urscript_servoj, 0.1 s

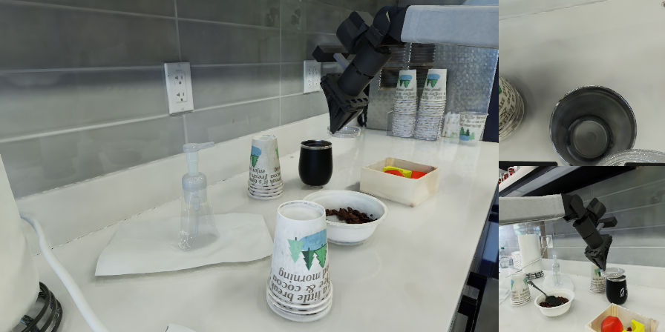R joints -8 124 132 -56 -4 -4, 529 -61 164, 67 -2 -75, -3 -100 -1, 6. Camera 72 540 315, 76 -57 -31, -61 -79 -3
servoj([-0.1342, 2.1656, 2.3050, -0.9819, -0.0746, -0.0704])
rq_move(235)

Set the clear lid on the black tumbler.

servoj([-0.0919, 2.2823, 2.4524, -0.9470, -0.0508, -0.0337])
rq_move(255)
